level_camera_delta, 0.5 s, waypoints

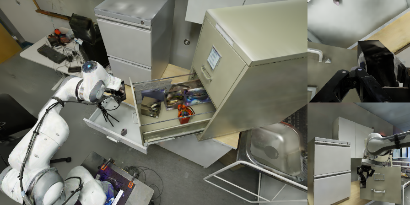R -243 780 598, 11 95 30, -52 -20 83, 40. Camera 1116, 0 82 57, 100 0 0

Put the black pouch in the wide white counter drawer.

R490706533496489505463
